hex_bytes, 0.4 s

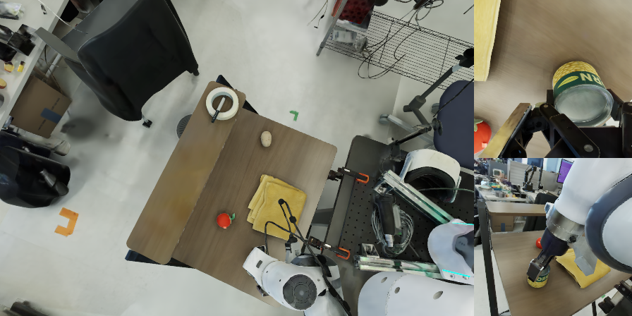R 60 911 -166, -21 98 -3, 12 0 -99, 64. Camera 949, 0 97 22, 100 0 0

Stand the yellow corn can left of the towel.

7FE8017FF800800800000
